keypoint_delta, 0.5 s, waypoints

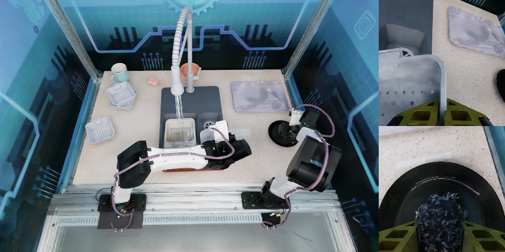R 463 882 489, 11 83 55, 98 0 -19, 31. L 145 770 402, 22 52 83, 93 -36 -1, 3. Camera 940, -1 86 50, 100 1 0

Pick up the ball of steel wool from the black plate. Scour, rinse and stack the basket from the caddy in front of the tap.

R465472516500494501440498515 L479478475521455511539465509
